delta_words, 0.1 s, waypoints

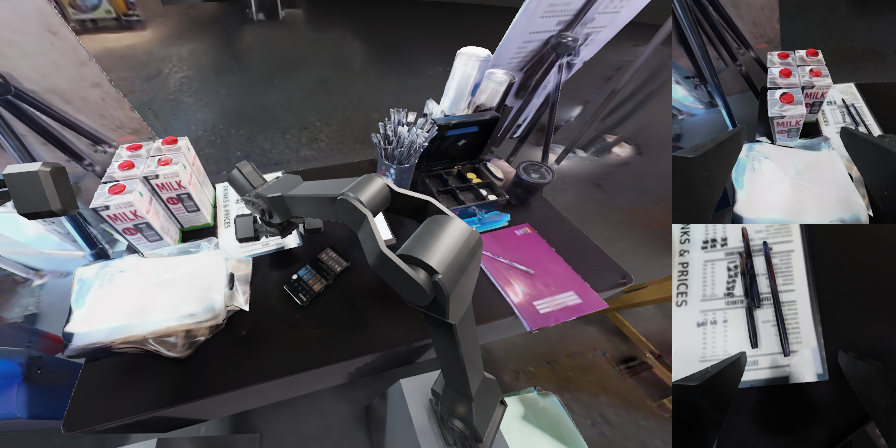R -134 484 385, -14 86 49, 98 5 21, 85. L -416 239 252, -15 62 77, 98 1 19, 86. Camera 535, 0 77 64, 100 0 0

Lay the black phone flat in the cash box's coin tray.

R right 14 down 6 near 21 tipnear 4 cw 10 tipleft 1 open 1 L up 1 tipaway 0
